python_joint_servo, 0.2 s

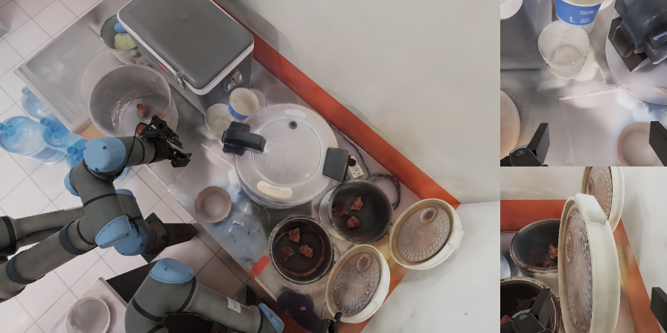R joints 12 -150 127 -88 -34 -68, 372 -366 429, 85 -2 -53, -1 -100 2, 87. L joints 73 -125 113 -104 -81 -17, 378 369 410, 46 2 -89, 3 -100 -1, 88. Camera 365 30 1225, 15 15 -98, 71 -70 0
right.servo_j([0.216, -2.621, 2.223, -1.534, -0.594, -1.184])
right.gripper.move(0.087)
left.servo_j([1.268, -2.186, 1.970, -1.810, -1.408, -0.304])
left.gripper.move(0.088)

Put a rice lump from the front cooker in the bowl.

right.servo_j([0.242, -2.605, 2.221, -1.585, -0.604, -1.140])
left.servo_j([1.256, -2.185, 1.967, -1.804, -1.410, -0.301])
left.gripper.move(0.053)
